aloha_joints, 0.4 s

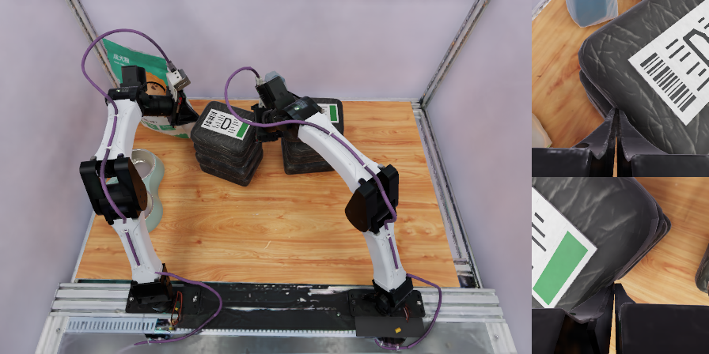R joints 38 125 128 -51 -3 26, 419 53 200, 48 45 -75, 32 -89 -33, 0. L joints 7 118 112 -52 60 47, 485 233 215, 37 -82 -43, -88 -46 11, 0. Camera -156 6 947, 51 2 -86, 2 -100 -1
[0.128, 2.064, 1.959, -0.904, 1.052, 0.818, 0.00, 0.665, 2.183, 2.228, -0.896, -0.057, 0.455, 0.00]

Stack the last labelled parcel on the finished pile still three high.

[0.116, 2.053, 1.898, -0.889, 1.179, 0.818, 0.00, 0.677, 2.156, 2.179, -0.738, -0.062, 0.474, 0.00]
